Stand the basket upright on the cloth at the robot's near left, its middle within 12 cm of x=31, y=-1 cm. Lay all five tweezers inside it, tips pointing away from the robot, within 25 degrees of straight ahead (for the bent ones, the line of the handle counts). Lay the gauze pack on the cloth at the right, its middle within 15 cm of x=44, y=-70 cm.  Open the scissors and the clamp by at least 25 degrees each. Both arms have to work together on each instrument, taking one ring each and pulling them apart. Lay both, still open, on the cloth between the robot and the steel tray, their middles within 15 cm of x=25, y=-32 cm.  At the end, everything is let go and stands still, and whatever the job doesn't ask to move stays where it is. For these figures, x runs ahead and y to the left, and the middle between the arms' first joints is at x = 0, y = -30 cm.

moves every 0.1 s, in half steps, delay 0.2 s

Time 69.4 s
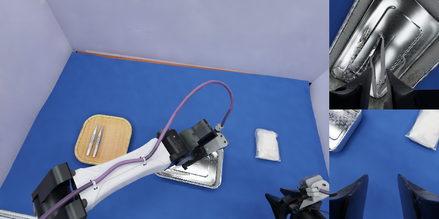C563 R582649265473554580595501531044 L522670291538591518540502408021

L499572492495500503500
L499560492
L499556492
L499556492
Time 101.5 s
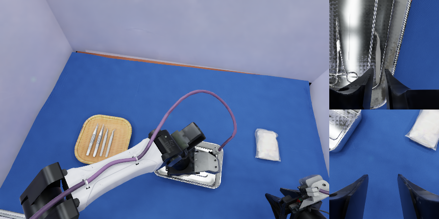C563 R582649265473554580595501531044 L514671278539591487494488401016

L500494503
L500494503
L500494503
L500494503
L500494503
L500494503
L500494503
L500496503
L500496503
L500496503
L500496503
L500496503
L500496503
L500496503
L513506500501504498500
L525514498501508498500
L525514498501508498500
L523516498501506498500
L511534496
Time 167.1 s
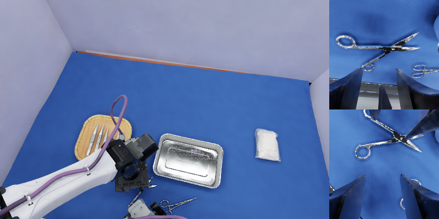C563 R490672251457560567580491559051 L482674266500600495598500518049

R547472488505540525495 L580498474500480503500
R542474488505536525495 L569500478500482503500
R531476492505532522500 L560500483500484503500
R514476496505526522500 L539500489500488503500
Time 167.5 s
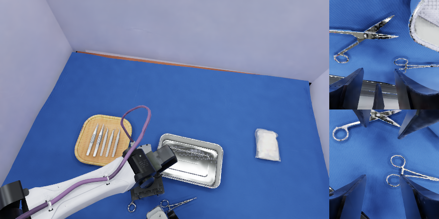C563 R500672248465559573587491549046 L492674262501600495597500524046

R507476498505522522500 L533500489499490504500
R504478498505520522500 L531498492499492504500
R504478495505518522500 L532500490499494504500
R501476496505518522500 L529500491
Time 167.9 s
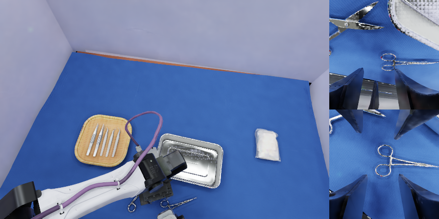C563 R506673246471559576591491541046 L498674260501600495595500530046

R497476497505516522500 L525500490500496503500
R497476497506516521500 L523500491
R497478497506516521500 L523500491
R494478498506514521500 L525502492500498503500
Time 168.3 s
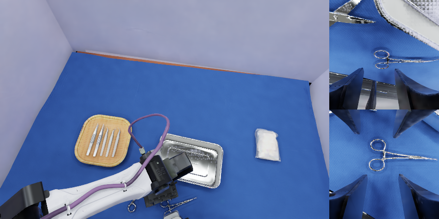C563 R508673245474559577592491538046 L500674259501600495595501531046

R490478499506512521500 L520502496
R485476503506510521500 L514502496
R482476503506508521500 L508500499
R479474503505508522500 L508500499
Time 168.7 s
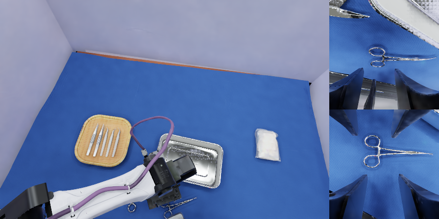C563 R510674245477558578593491535046 L502675258501600495595500533046

R479474503505506522500 L508500499
R479476503504506520500 L508500499
R482482503504504514500 L507500498
R487490502502502510500
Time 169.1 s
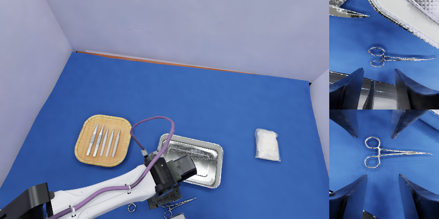C563 R509672245475556579594496533046 L503674258501600495594501533046

R490494502
R493496502
R496498502
hold
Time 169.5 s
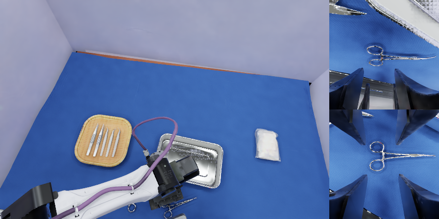C563 R508670245474554580595500532046 L503674258500600494595502532046

hold
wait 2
R490510512 L495516506
R482518521500502497500 L491530511
R479520521 L488532511
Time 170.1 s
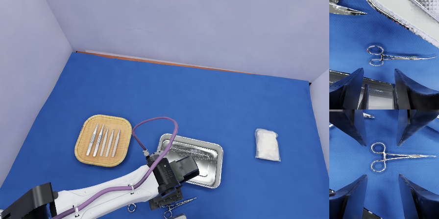C563 R507671245473554580595500531046 L503675258500600494595502532046

R477522520 L485536511
R472512518 L486534507
R471506515 L488528508
R475508510 L488528508
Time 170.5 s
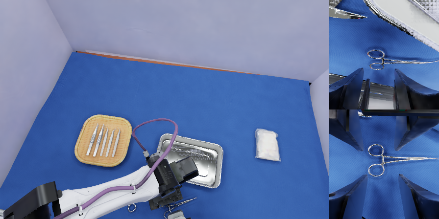C563 R507674248477554581596497529046 L503677258500600494595502532046

R478510505497494503500 L488528508
R480514502497494503500 L488530508
R484520500 L488532508
R490524499 L486532507
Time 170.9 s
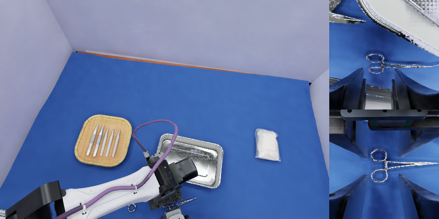C563 R505675249476553581596499529046 L503680258500600494595502532046

R494528498497496497500 L488530508
R500524497495496496500 L486524507
R504522495495496496500 L488520508
R505516497495496496500 L486516507
